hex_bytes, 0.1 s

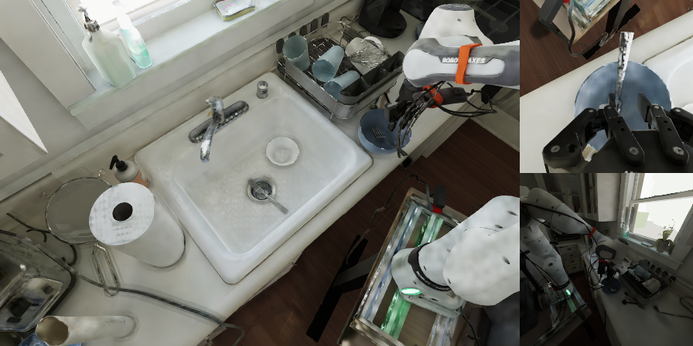R 438 716 538, 1 98 -21, -97 -4 -23, 32. Camera 835, 1 89 46, 100 -1 0

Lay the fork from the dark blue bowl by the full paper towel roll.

80080080080080C7FAA0B
